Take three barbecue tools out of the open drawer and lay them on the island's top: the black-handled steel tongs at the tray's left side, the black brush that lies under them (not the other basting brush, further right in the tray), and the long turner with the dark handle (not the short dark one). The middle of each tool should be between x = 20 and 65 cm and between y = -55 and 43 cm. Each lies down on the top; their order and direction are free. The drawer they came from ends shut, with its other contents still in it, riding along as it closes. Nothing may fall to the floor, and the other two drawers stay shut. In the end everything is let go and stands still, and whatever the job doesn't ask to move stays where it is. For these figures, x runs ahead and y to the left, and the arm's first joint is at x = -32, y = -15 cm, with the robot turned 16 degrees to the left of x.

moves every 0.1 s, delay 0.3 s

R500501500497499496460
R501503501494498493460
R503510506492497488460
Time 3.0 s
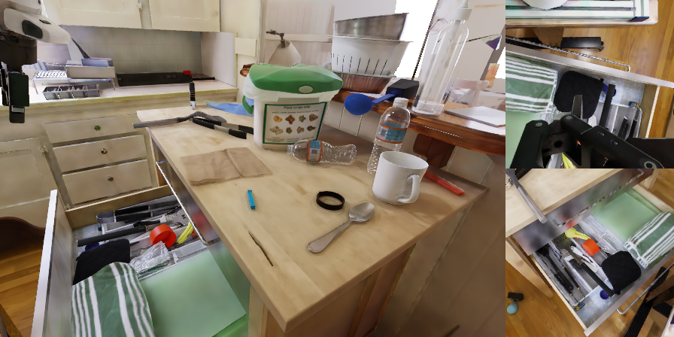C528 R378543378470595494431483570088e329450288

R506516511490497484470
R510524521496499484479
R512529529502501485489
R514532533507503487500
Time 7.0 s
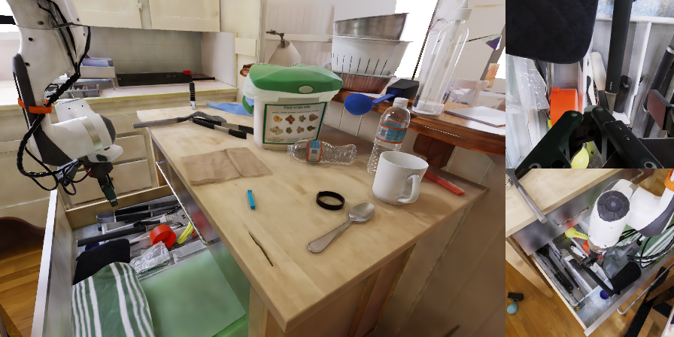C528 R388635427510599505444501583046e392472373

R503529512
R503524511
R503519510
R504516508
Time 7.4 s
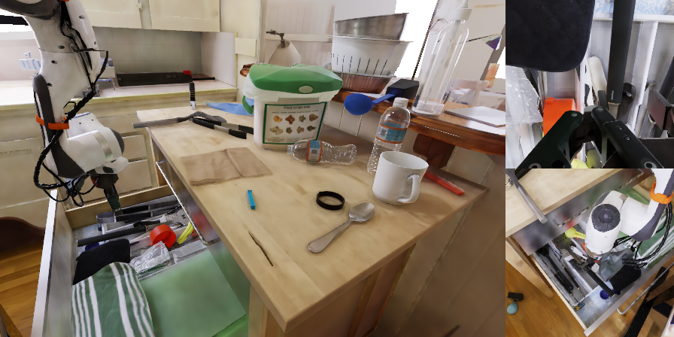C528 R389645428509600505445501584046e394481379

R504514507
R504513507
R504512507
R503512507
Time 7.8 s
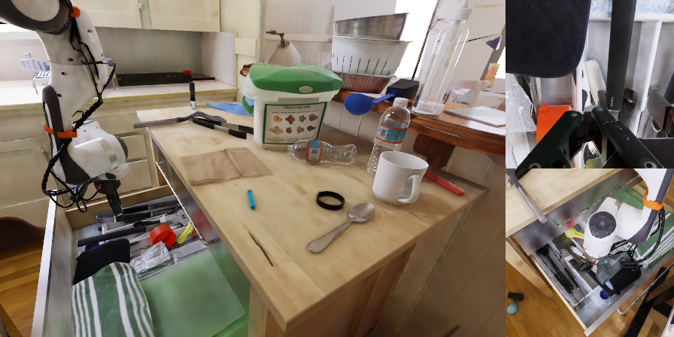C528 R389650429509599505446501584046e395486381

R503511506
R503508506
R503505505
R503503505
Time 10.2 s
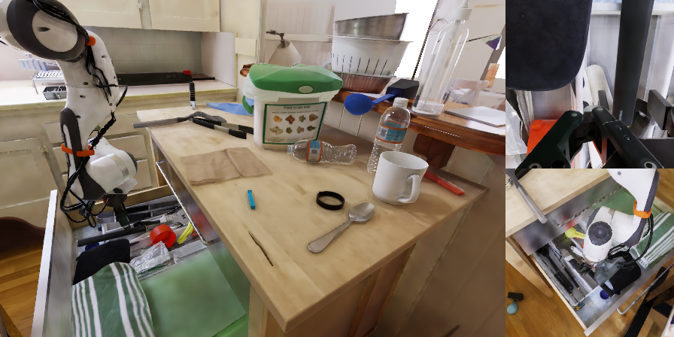C528 R392664430509599505447500585046e397499386

R501511504
R501510503
R501510503
R501510503
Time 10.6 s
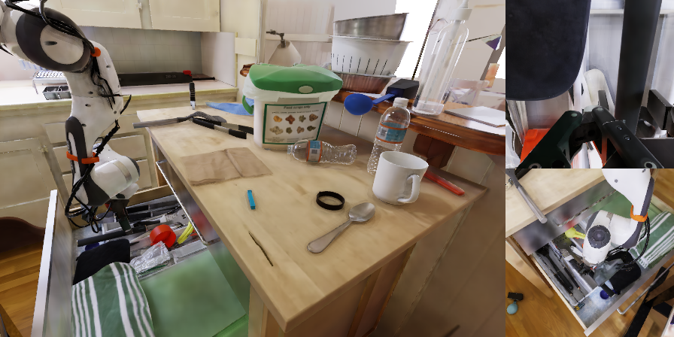C528 R392668431509599505447500585046e398504387

R500511503
R500509503
R500506502
R500503502
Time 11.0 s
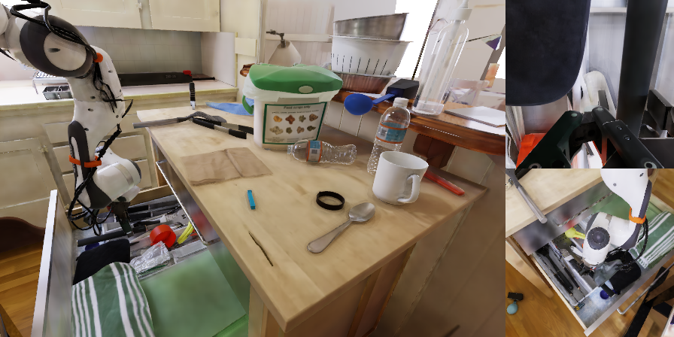C528 R392671431509599505447500585046e398506388

R500501502
R500500502
hold
hold
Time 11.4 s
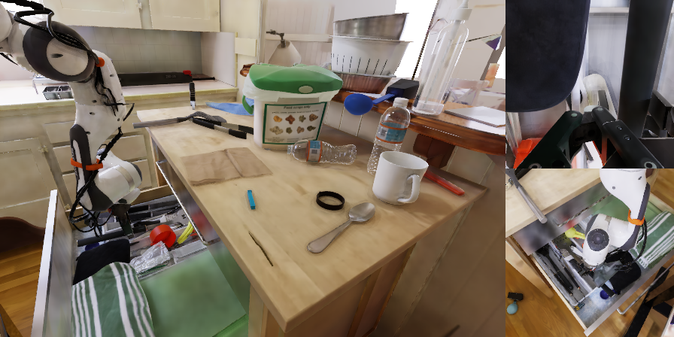C528 R392673431509599505447500585046e398508388

R500500500500500500460
R500500500500500500460
R500500500500500500460
R500500500500500500466
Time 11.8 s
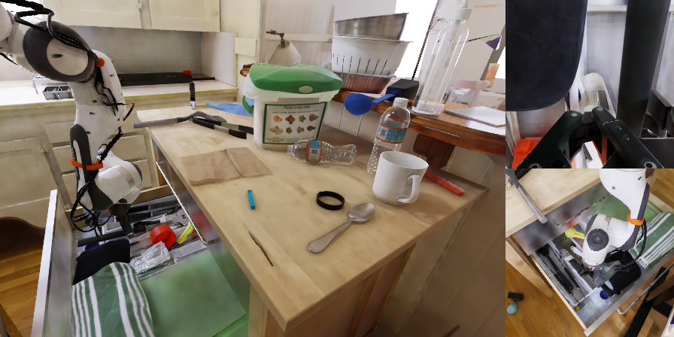C528 R392672431509599506447500585044e398508388

R500500499499500500473
R500500499499500500473
R500500499499500500473
hold
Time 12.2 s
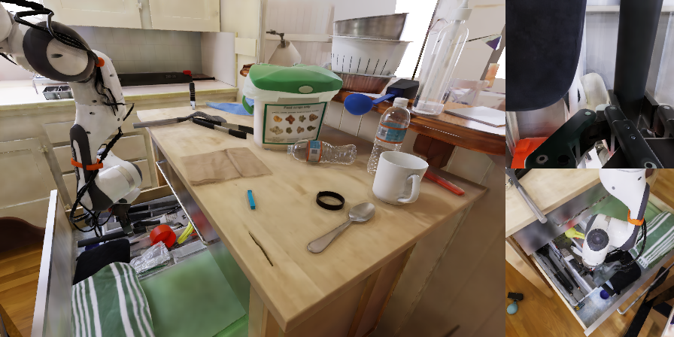C528 R392672432509599506447500585027e398508388

hold
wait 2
R497490502500499500490
R495480504
R494464506499498500490
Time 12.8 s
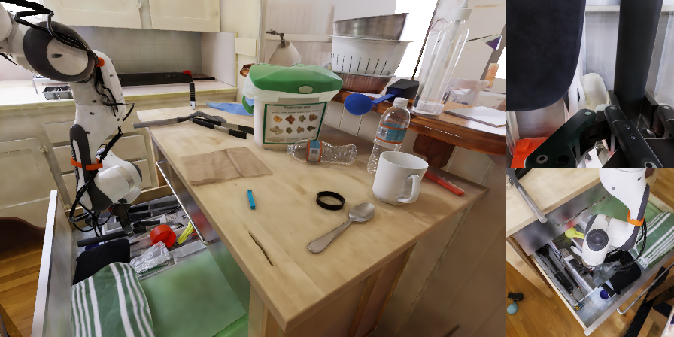C528 R392672432509599505447500585027e398508388

R493449507499498501490
R496439505498498501490
R499434501498498501490
R503447495
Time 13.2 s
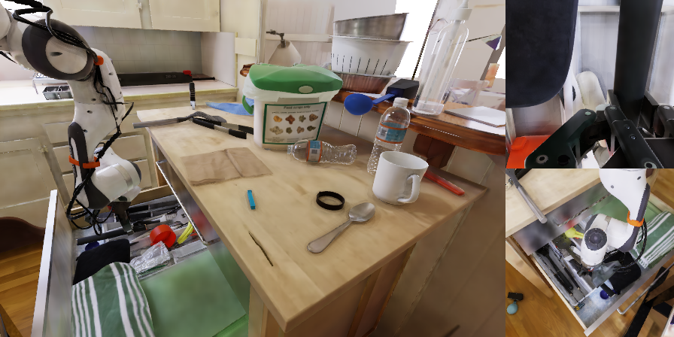C528 R391669434507600505447499585027e397505387

R505463491
R506477490
R504485491
R501489493
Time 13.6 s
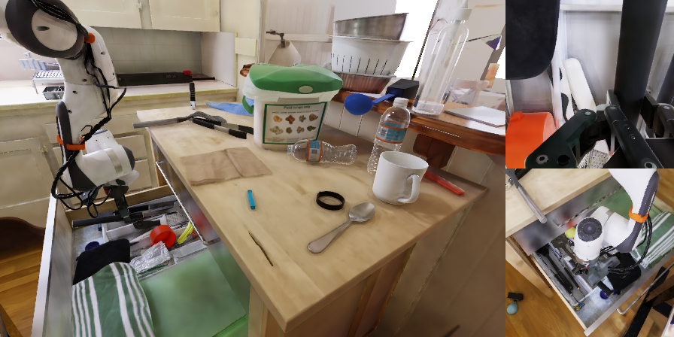C528 R390656437505600505446499584027e398495384

R500489495
R501489497
R502491498
R502494499
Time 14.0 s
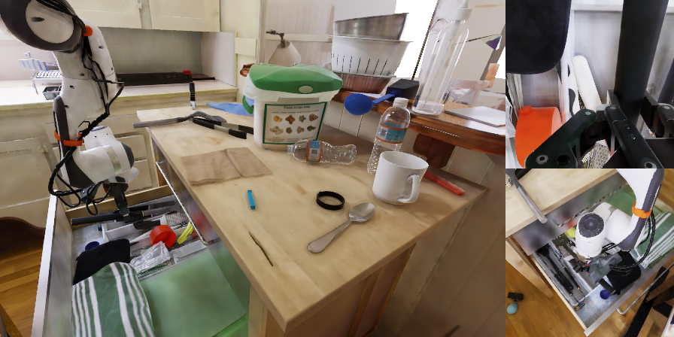C528 R390655435505600504446500584027e398492382

R501498499
hold
R499502501
R500502501
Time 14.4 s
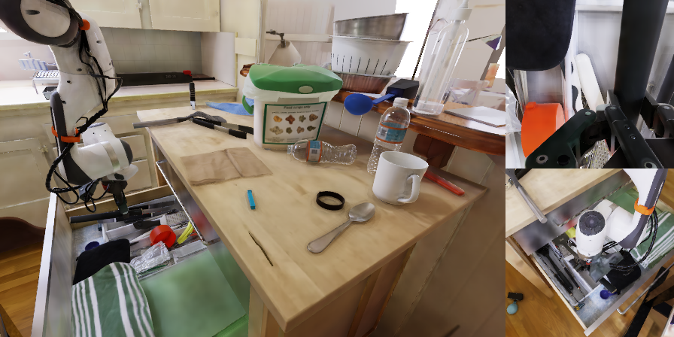C528 R391652434506600504446500584027e398490381

R500502502
R500502502
R500502502
R500502502
R500502502
R500502502
R499492504499504502490
R498481506498508503490
R495472509497515506490
R493466508497519507490
R488466504497523508490
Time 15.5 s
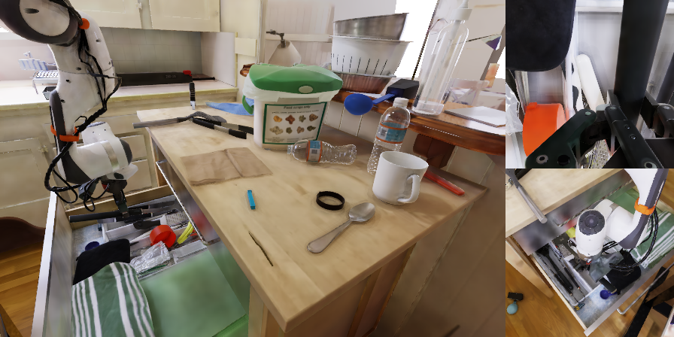C528 R390651435505600503448500586027e399489380

R484469499497524508490
R479475495497525507490
R475479492497527506490
R471483489498528505490
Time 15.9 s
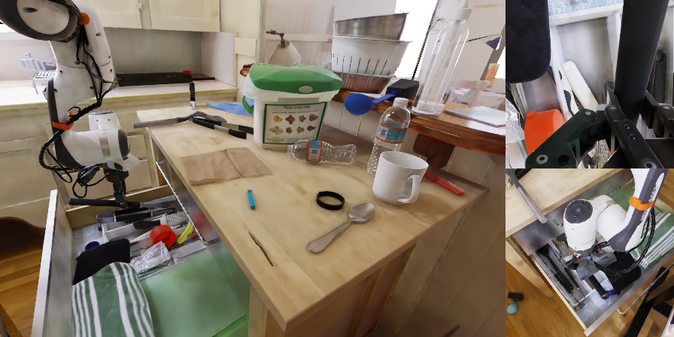C528 R387643440497600500468499595027e402486376

R468485488498529504490
R466485487499530503490
R466484486500530501490e466474507
R468481484500530499490e458468508
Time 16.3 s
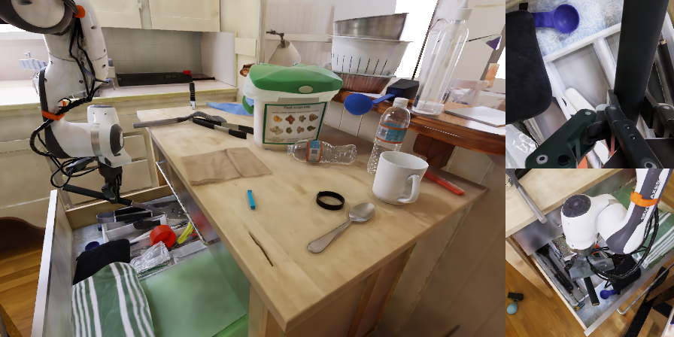C528 R379639438490599499492500600027e401482374

R472477483500530497490
R480467481500530495490
R488458480500530494490
R502444477499530492490
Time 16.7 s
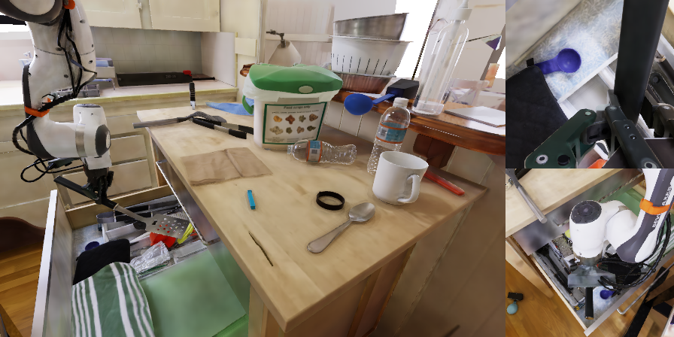C528 R368637434487599501520502598027e395477375

R514432474498529490490
R527423473497525489490
R535419470496522489490
R529438475497515491490
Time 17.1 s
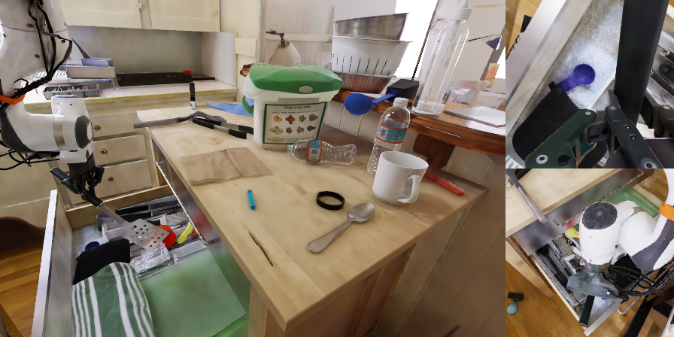C528 R365627429492600501546503589027e384466371

R535441474497512491490
R538442474496510492490
R545438475496508492490
R552433477496507491490
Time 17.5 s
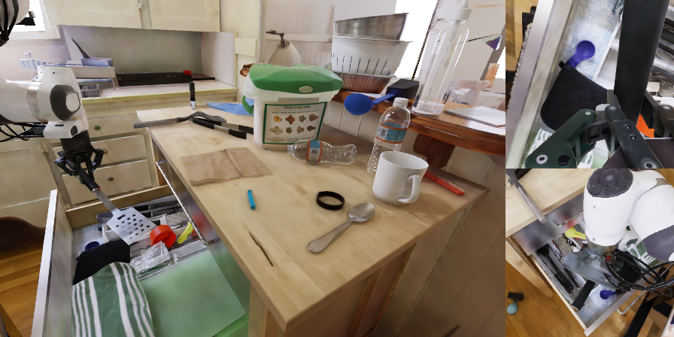C528 R373608424500600498561502579027e375451356

R557433477496504491490
R559434478496502491490
R561438480497500492490
R564441484498499494490
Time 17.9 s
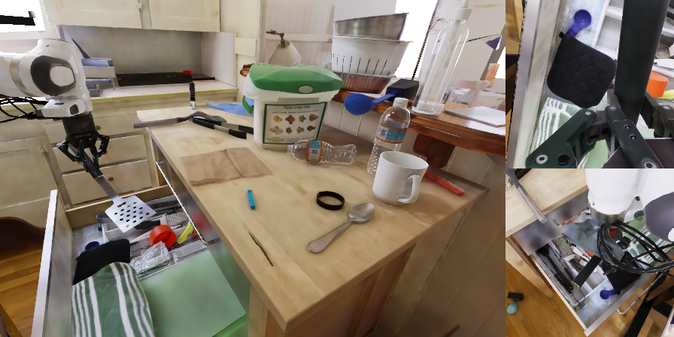C528 R387592418505600492567503574027e364444343

R559449489499498496490
R554457494499497497490
R548464497499496498490
R536474500499497498490
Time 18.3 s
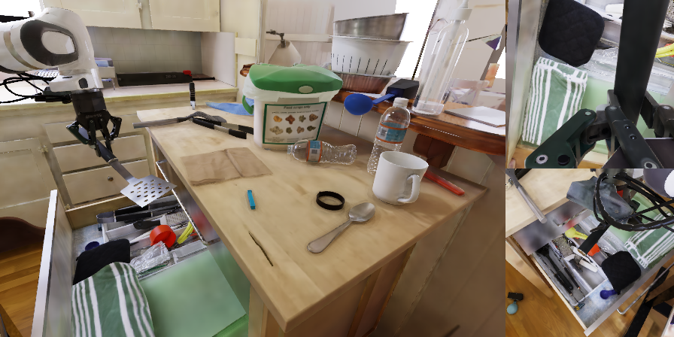C528 R404576411512599488566501575027e355441334

R538476500500496498490
R542476500500495498490
R549474499499494498490
R543477500499495498490
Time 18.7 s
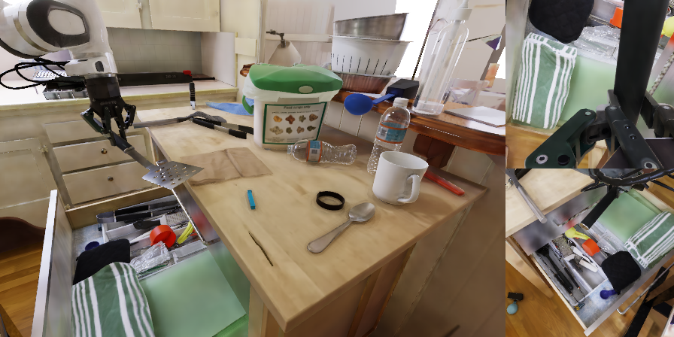C528 R415568410513598488564501577027e354440332

R545479502499495498490
R547481503499494498490
R552482504499492498490
R545486504499494499490
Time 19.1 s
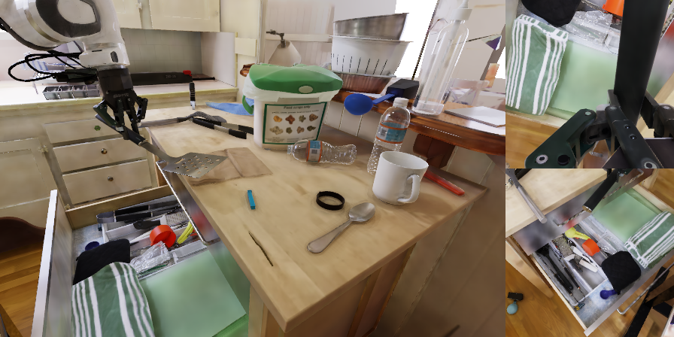C528 R426563409515598488560500580027e355440331

R547487504499494499490
R550488505499493500490
R555486505500492499490
R547488505500493499490
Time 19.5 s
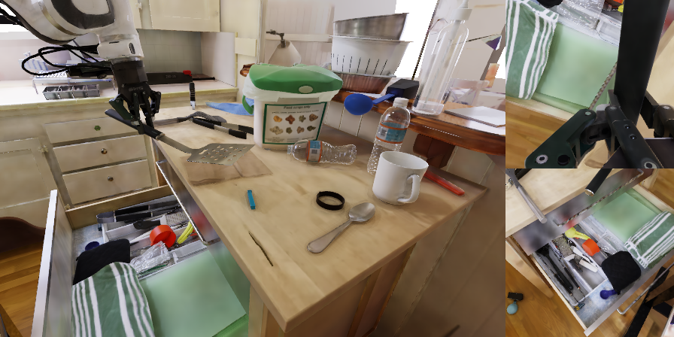C528 R437559408517598489554500584027e359441332

R549490504499493499490
R551491505499492499490
R556490505499491499490
R549492504499493499490
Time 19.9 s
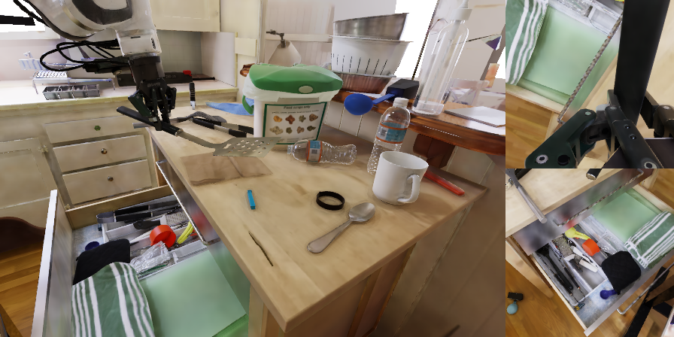C528 R449556408518598491548500588027e365441334

R551496504499493499490
R553500504499492499490
R557503504499491499490
R549503504499493499490
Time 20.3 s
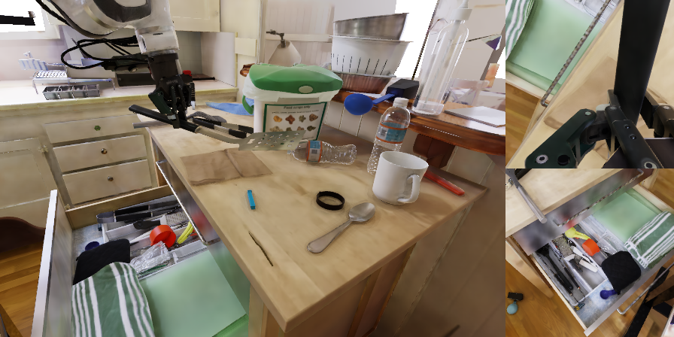C528 R460554409518598492540500591027e371443336

R546514504500494499490
R542523505500495499490
R540529506500495498490
R536526506500495498490
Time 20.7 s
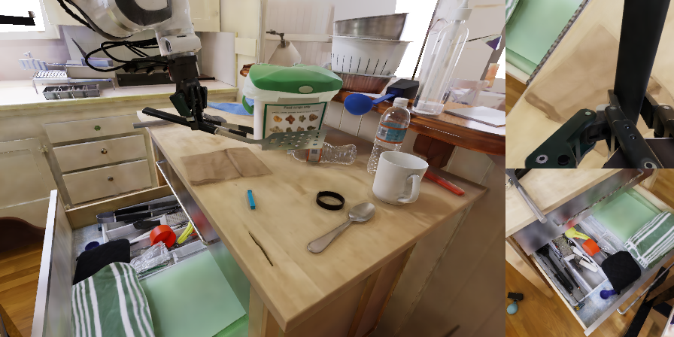C528 R471556408518598493534501594027e379446338

R530525506501496498490
R525521506501497497490
R522518505501498497490e515511511
R519514505501499497490e512509510
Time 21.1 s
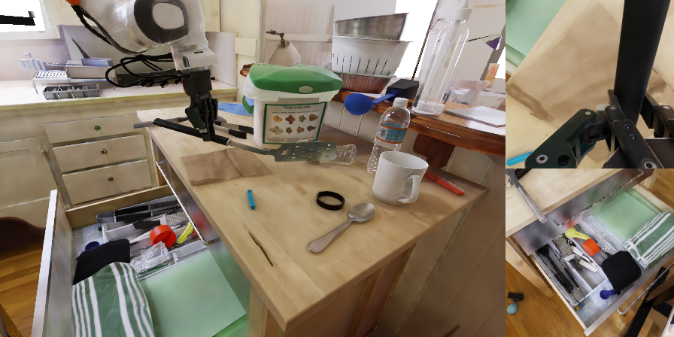C528 R478565408517598493529502596027e386449340

R517509505501499497490
R514507507501499497490
R513506507501499497490
R513505506501500497490
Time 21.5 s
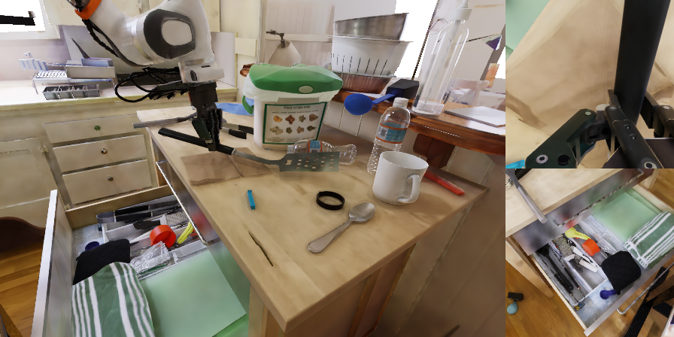C528 R480570408517598493528501596027e390451342

R513506505500500497490
R513507505500500497490
R513507505500500496490
R513506505500500496490
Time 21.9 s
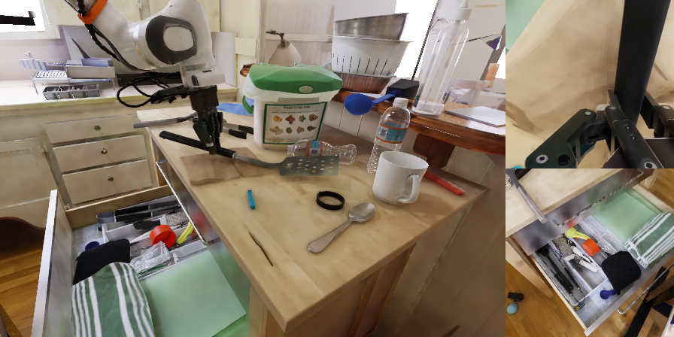C528 R480572408517598494528501596027e391452343

R513504505501500497490
R512503505501501497490
R512503505501501497490
R512503505501501497490
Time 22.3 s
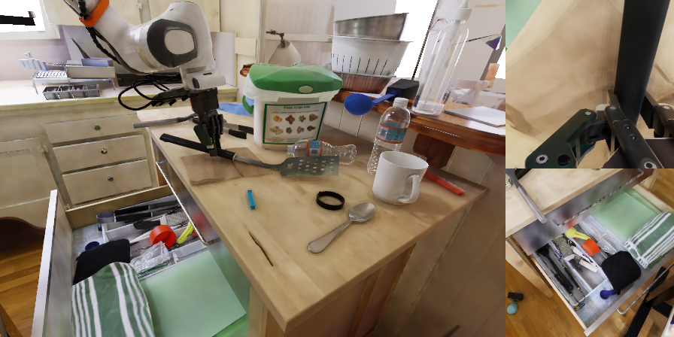C528 R481574408517598494527502596027e391453343

R512502505501501497490
R510502504
R507502503
R504501502
hold
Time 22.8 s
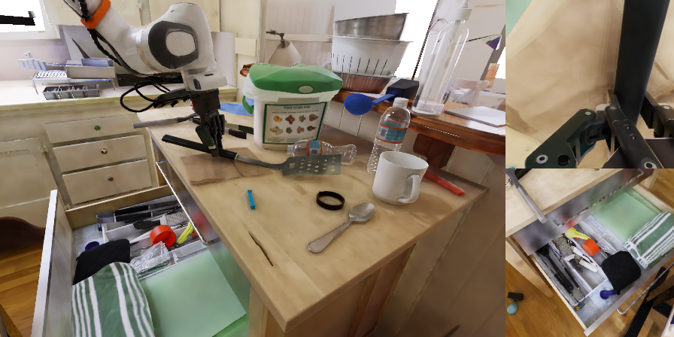C528 R483574409519598494527500596027e392453344

hold
hold
R499499499
R499499499
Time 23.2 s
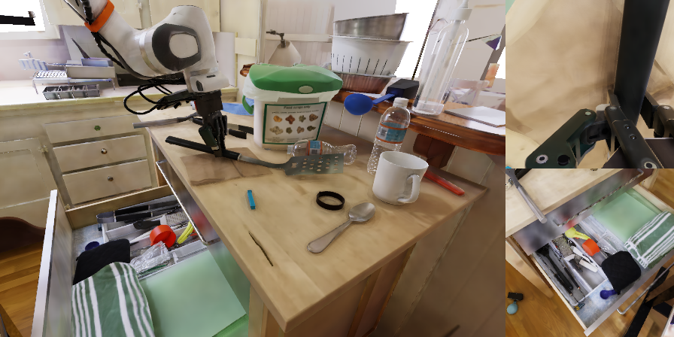C528 R484575410520598494528500596027e393454344

R499499499
R499499499
R499499499
R499499499
R499499499
R499498499500500500521
R499498499500500500521
R499498499500500500521
R499498499500500500514
R499498499500500500506
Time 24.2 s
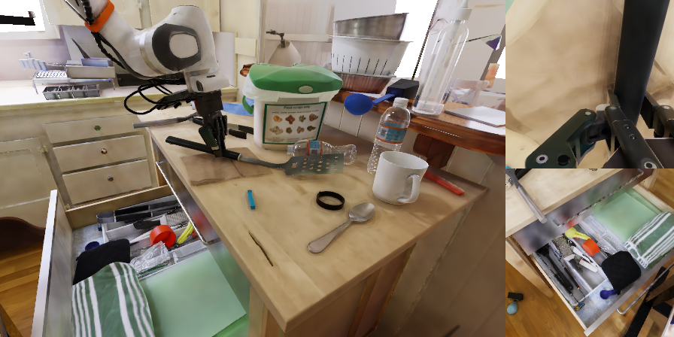C528 R484575410520598494528500596034e393454344

R498498499
R492486500
R486473502499499500500
R466462505499496501500
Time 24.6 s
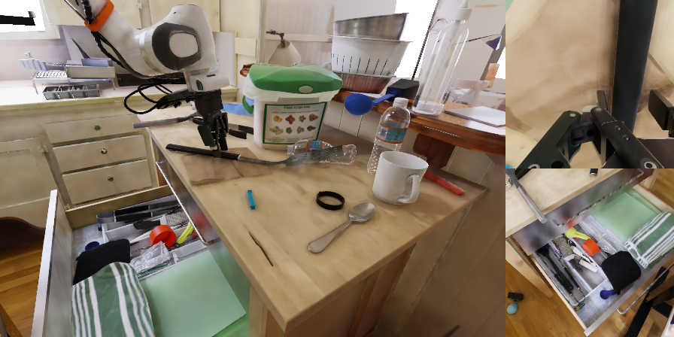C528 R484574410520598495528500596048e392453344

R446455507499494502500
R436464507499493502500
R433475504499492503500
R436486501499492503500
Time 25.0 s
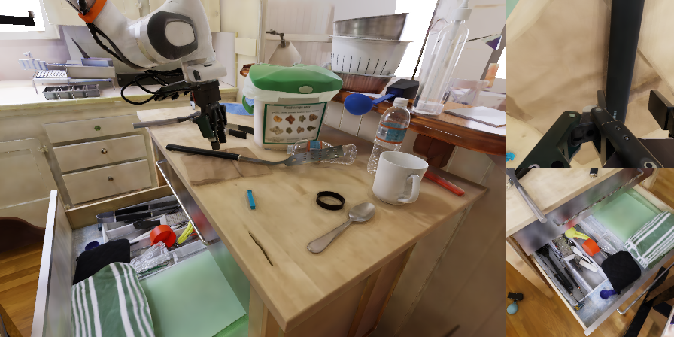C528 R480566413522597495526499597048e387450342

R451495498500493503500
R454501498500493503486
R453505500500492503486
R449507504501491503488
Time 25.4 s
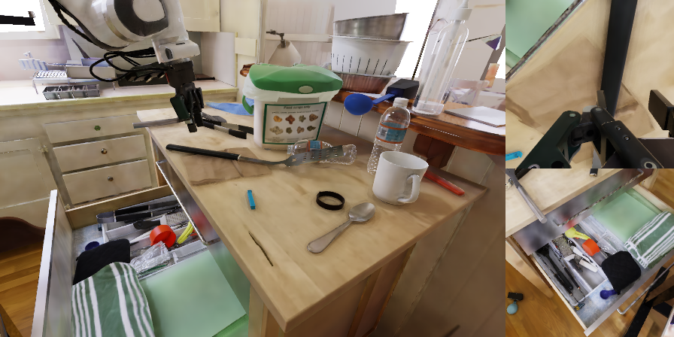C528 R463558416523597496519500598048e376445339

R457506505501493502500
R457508506501493502500
R457511506501492502500
R453514507502492502500
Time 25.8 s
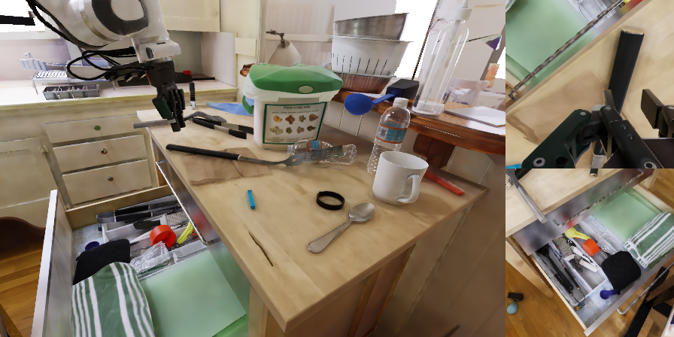C528 R451560417521598496512501599034e370443337

R460513506502493502500
R461516506502494502500
R462520506502494502500
R459524507502493502500
